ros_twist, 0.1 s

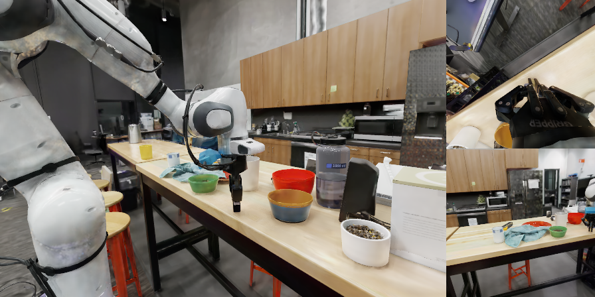R 354 -181 18, -1 0 -100, 83 55 -1, 12. Camera -179 -478 294, 84 52 -16, 52 -85 -6

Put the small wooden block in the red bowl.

twist: {linear: {x: 0.001, y: -0.002, z: 0.157}, angular: {x: 0.00, y: 0.00, z: 0.00}}
gripper: {position: 0.000}
